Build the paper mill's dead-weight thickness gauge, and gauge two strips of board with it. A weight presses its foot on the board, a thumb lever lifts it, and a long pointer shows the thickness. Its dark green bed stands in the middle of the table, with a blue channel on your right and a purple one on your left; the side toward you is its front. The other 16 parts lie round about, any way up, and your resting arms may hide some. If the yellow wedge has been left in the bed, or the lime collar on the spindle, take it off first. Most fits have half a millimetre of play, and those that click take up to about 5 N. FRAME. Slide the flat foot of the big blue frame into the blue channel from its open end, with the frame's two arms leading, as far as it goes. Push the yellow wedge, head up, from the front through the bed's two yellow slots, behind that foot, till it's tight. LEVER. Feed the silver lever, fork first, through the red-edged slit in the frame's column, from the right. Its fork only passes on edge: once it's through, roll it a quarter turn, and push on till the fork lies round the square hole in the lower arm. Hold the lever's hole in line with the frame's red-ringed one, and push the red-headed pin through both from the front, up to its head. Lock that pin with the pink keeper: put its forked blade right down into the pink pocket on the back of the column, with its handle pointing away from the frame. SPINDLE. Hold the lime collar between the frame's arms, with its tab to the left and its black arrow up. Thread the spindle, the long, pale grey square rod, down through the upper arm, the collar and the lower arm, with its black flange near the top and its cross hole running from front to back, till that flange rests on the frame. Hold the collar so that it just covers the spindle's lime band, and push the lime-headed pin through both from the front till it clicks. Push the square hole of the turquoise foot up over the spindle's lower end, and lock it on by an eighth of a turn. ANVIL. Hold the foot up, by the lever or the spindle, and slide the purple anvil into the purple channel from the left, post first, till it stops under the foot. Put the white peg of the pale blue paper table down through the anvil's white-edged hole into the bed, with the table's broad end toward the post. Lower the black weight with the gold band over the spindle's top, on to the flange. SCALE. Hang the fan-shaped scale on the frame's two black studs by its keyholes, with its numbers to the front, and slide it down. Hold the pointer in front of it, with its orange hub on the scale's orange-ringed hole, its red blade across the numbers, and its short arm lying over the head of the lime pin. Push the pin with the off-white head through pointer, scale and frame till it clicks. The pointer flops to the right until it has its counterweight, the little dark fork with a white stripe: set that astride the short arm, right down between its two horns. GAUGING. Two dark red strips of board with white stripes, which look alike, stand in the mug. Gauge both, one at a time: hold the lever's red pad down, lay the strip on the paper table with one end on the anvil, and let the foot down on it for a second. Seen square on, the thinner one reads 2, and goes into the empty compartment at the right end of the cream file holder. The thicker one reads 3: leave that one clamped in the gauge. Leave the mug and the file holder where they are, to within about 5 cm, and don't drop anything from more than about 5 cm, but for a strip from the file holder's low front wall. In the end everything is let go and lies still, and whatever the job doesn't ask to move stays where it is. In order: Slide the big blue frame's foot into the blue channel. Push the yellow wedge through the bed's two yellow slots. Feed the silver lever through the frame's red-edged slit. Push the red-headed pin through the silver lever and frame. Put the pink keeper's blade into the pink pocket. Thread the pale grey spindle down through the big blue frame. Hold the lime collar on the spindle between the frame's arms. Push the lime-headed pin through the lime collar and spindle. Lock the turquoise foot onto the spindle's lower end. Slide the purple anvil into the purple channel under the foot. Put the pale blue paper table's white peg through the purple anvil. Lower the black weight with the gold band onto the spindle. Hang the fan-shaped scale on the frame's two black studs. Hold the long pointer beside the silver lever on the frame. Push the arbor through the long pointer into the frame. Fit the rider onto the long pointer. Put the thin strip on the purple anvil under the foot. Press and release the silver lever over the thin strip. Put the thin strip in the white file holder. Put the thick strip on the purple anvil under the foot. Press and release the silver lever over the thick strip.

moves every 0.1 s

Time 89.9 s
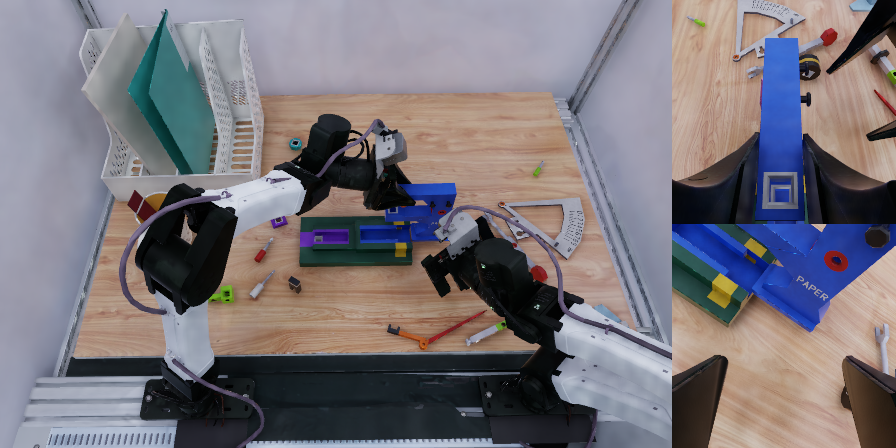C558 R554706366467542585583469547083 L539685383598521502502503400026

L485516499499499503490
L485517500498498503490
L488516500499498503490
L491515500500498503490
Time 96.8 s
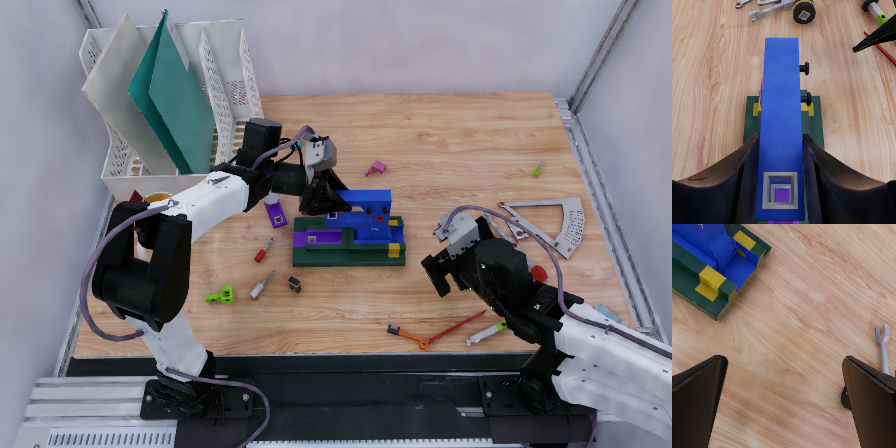C558 R554706366467542585583469547083 L510689382597525503502502400026

L499502500
L499502500
L499502500
L499502500
L499502500
L499502500
L499502500
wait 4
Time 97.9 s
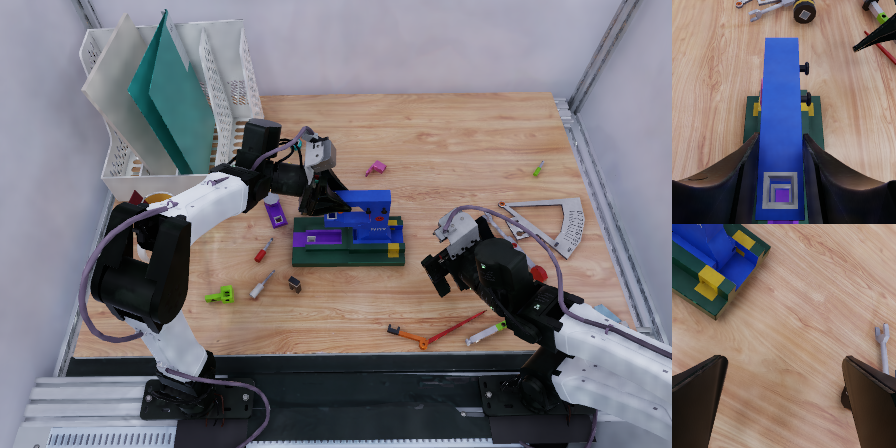C558 R554706366467542585583469547083 L509689382597525503503503400026

R497494508500498500463 L499502499499500500514
R493489517500496501463 L499503498499501500511
R490482534499495500473 L492502496498501500511
R487470551500495501500 L489500491498503500500
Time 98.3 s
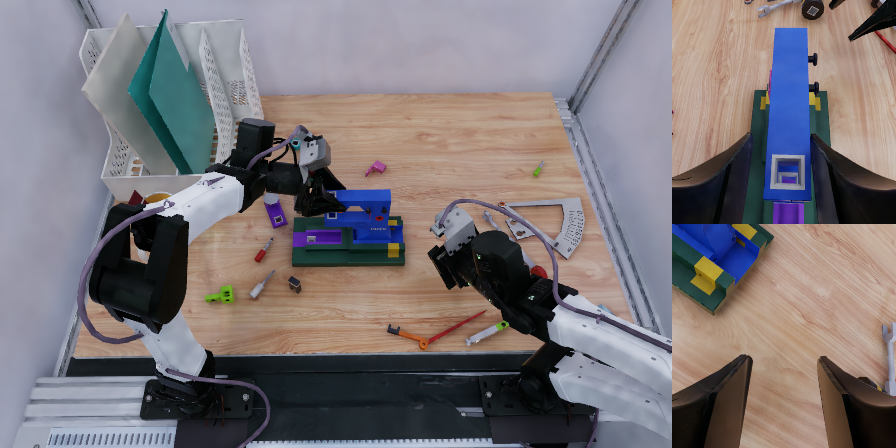C558 R554708369468548581581470550047 L507689384597525506506504400037

R479460564502494502500 L483498486497505500500
R475458569502493503500 L477495485496506500500
R473461569501492502500 L475493486496506499500
R473464568500492502500 L477490487496506498500
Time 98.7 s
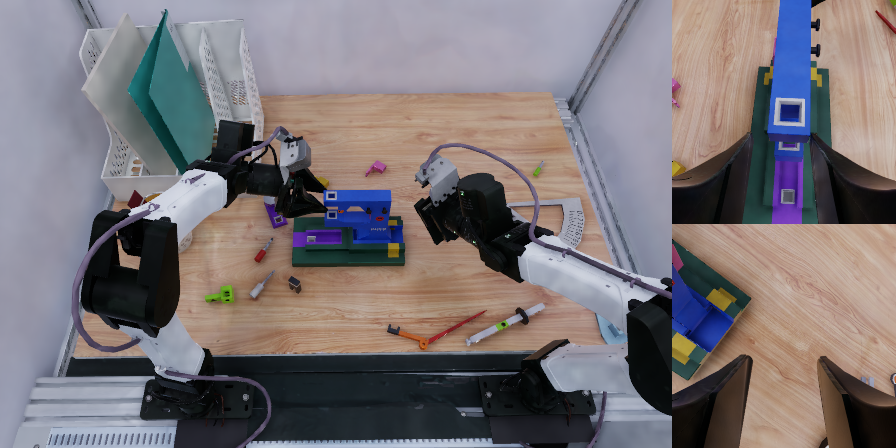C558 R548701389466551579580472553047 L497690384596528509508503400037

R473471563498492500500 L485486489497506498500
R475478558495492499500 L490485491497506497500
R476484553494492499500 L491485490496502500500
R477487549493492499500 L489487488494497502500
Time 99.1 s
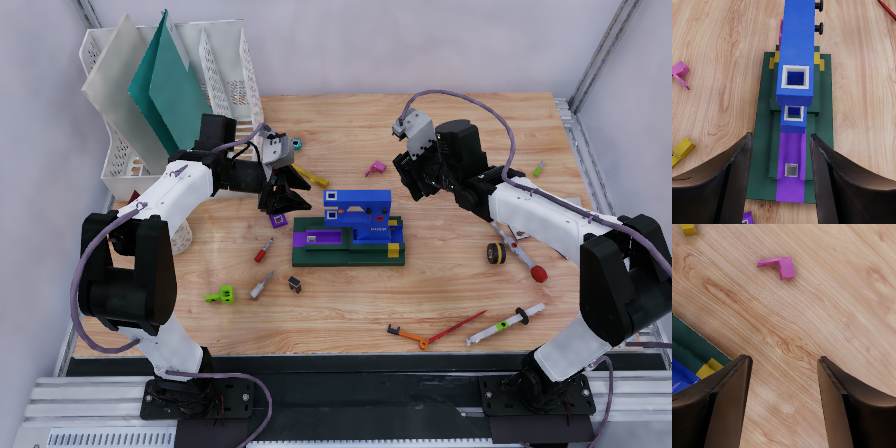C558 R538696408461554574577475559047 L490688384595530510510504401037

R477491544493493499500 L482488483492490505500
R476493541492493499500 L476489480492484508500
R474496536492492499500 L470494475489479510500
R474498533492492499500 L467499474486476510500
